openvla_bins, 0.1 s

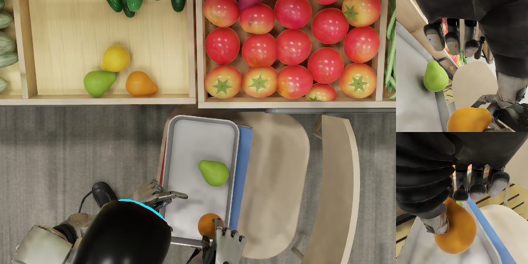R 29 223 1190, -35 -30 89, -47 87 11, 34, tips -7 -87 141, -9 -133 139, 5 -90 98, 16 -92 90, 31 -98 80. L -50 176 1159, 91 36 20, 40 -88 -24, 68, tips -24 65 139, -23 152 133, -3 95 93, 11 99 86, 25 101 78. Camera 1457, -10 6 -99

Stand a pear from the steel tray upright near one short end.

128 128 131 128 128 122 98 128 128 128 128 128 128 128 128 128 128 128 128 128 128 128 128 128 128 128 128 128 232 128 128 128 128 128 128 128 128 128 128 128 128 128 128 128
